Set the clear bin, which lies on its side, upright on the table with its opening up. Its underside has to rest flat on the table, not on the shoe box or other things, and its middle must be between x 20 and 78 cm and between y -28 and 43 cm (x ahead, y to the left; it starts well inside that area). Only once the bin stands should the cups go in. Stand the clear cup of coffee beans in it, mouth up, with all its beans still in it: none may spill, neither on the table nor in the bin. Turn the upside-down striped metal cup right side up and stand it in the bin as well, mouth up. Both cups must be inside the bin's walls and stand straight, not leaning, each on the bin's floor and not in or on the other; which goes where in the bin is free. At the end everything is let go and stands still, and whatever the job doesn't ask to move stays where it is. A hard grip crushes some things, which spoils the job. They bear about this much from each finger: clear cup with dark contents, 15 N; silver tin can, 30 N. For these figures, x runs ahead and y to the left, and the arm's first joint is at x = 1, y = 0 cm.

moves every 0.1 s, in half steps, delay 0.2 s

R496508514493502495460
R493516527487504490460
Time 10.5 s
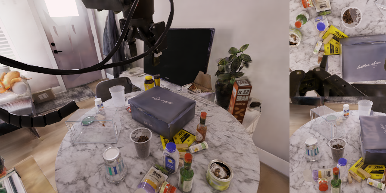C528 R498528351504598519434489574089e393455276

R483534554472506480460
R476548578461508471470
R463568600451508458480
R456582613446506451490
R446594614445500443500
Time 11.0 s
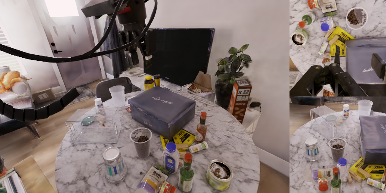C528 R495532359514599505435505576050e393454281

R440600609447496441500
R432606596453486438500
R423608581455480438500
R412608560461470439500
R404606544465462439500
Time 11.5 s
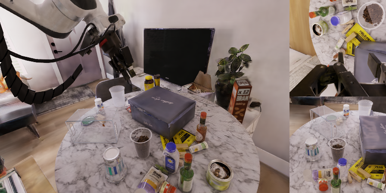C528 R482550380548583474444553564044e398455296

R398602526473452442500
R394600511477446445500
R392596495482440449500
R391592484486436452500
R390588480489432456500
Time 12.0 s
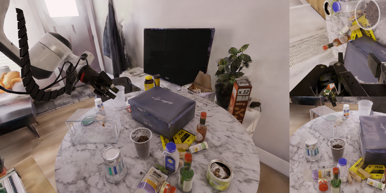C528 R461572388581554479454582535044e401458311

R388588478489430456500
R386588480491428459500
R383590481491428459500
R391588486493434463500
R399584489492440467500
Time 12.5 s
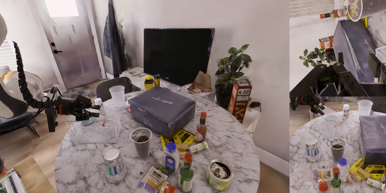C528 R440590384594530515469594510044e400464324

R420568494495454473500
R440554497497464479500
R469530502500478486500
R487512506501488492500
R499500512503496494500
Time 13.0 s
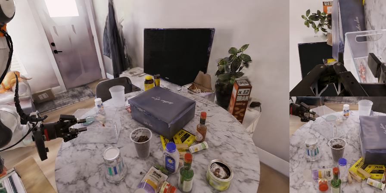C528 R423603380588516544484599496044e396477343

R502492514
R502492514
R503494510
R501496508
R500498504
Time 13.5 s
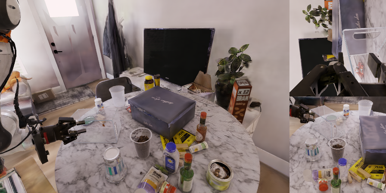C528 R422604381587514547487599496044e395480346

hold
hold
hold
hold
hold
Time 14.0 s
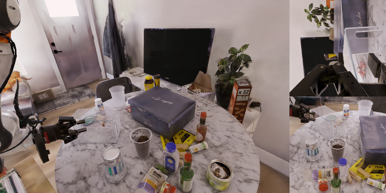C528 R422604382587512547488599497044e395481347

R502500520
R503500539502500496500
R505500559503500494500
R506502569503500492500
R504504567501502490500
R503506561501502490500
R499506540499502492500
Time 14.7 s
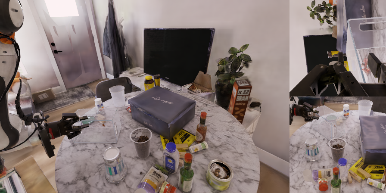C528 R423603390587509548490599500044e395482348

R497506522497500496500
R497504510
R498500504
R498498504
R498498502
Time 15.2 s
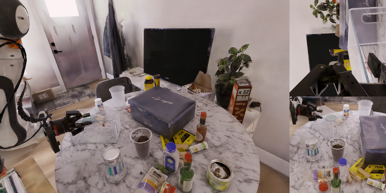C528 R423604396588506548493600502044e395486351

hold
hold
hold
hold
hold
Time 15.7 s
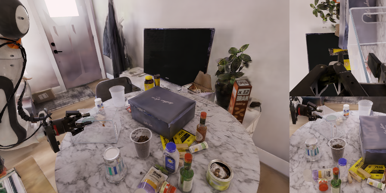C528 R423604396588506548493600500044e395486351

R500498500500500500460
R500498500500500500460
R500498500500500500460
R500498502500500500470
R500496502500500500480
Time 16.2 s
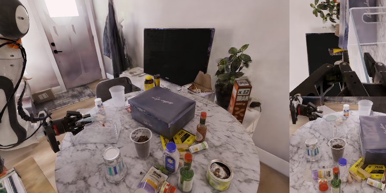C528 R423604396588506548494600500025e395486351

R500496500500500500490
R500496500
R500496500
R501486504492500501500
R501478508484500500497
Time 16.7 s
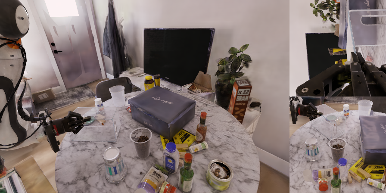C528 R423604396587506548494600499004e395486351

R502460516468500500497
R503444521458500501497
R507440521447500502497
R512440518443500501497
R512448514441500501497
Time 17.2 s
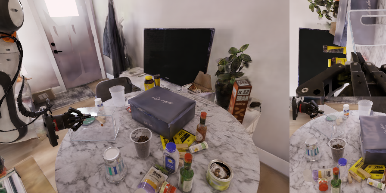C528 R422602400587512548495598483004e396481347

R512456514442500499497
R510470515440500499497
R509480521439500501497
R506494529437502502497
R508502535437502502497
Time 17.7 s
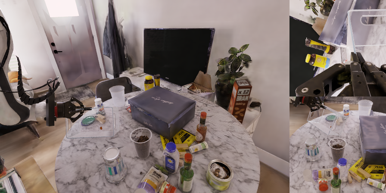C528 R423595405587528541497585448004e398470335

R507512539437502504497
R505522541437502504497
R505538543435504506497
R505554545433504508497
R504570547430506509497
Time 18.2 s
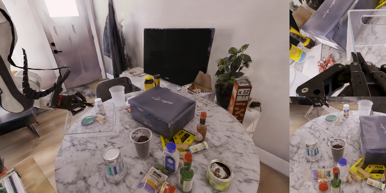C528 R423595411587541528498559419004e400470334

R506580547428506509497
R509584543433506508497
R509584539435506504497
R507576527451506502497
R504566519464508502497
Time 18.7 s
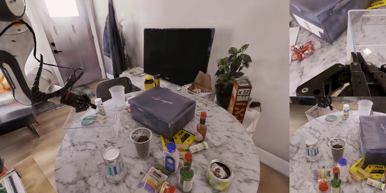C528 R424604419585552509498522402004e403478344

R501554508478506499497
R500542502486506498497
R500526498490506497497
R500516496494506497497
R501512494496506500497
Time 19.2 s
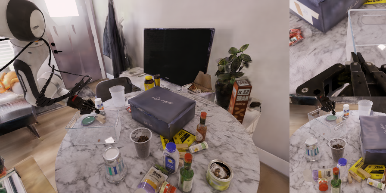C528 R424614423584554500497504400004e405489353

R501512494496506500497
R501510494496506500497
R501510494496506500497
R501510494498506500497
R499508494
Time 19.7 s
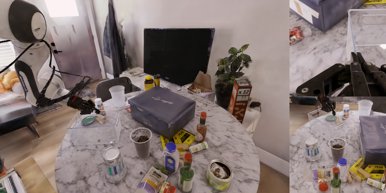C528 R424615423585553499496503400004e405490353

R499506496
R499506496
R499506496
R499506496
R499506496
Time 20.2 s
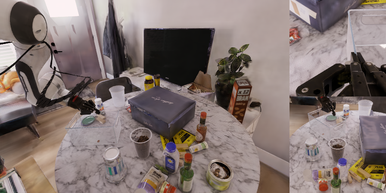C528 R425615423585553496494502400004e405491354

R499506496
R499506496
R499506496
R499506496
R499506496
R499506496500500500537
R499506496500500500537
R498504498500500500533
R501492504502498498524
R505482511502498498514
R504480513
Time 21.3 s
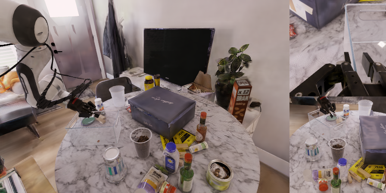C528 R424618421584553495494501400031e405492355

R501462512
R497444510
R493420505500498500500
R490400497496500501500
R506404483489504509500
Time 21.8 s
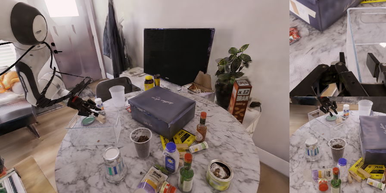C528 R424615423585553496493503400040e405490354

R524416471484508514500
R560444457476516527500
R589468447469522536500
R616484442466526550500
R628492441463528558500
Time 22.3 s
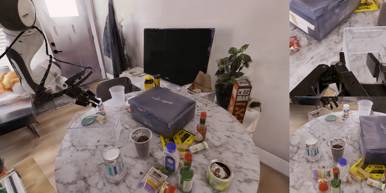C528 R427600422580558487487497401040e406482347

R634494442464526564500
R634496442465522568500
R630500440473512571500
R629504435477506572500
R626508429487494571500
